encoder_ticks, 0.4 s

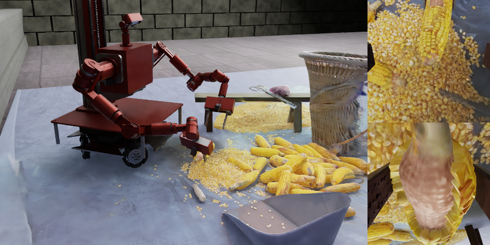R joints 146 -87 -113 -43 51 89 118, 462 -107 109, -3 52 -85, -97 18 14, 60. L joints -135 -80 141 -77 -73 68 48, 488 85 226, 0 -72 -69, -100 0 0, 93. Camera 947 -1677 904, -32 88 -34, 94 34 0
3707,1053,763,1558,2632,3066,3388,60,515,1143,3648,1174,1221,2822,2598,93

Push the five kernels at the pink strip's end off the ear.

3683,1143,705,1485,2703,3121,3014,19,513,1144,3646,1181,1218,2824,2605,94
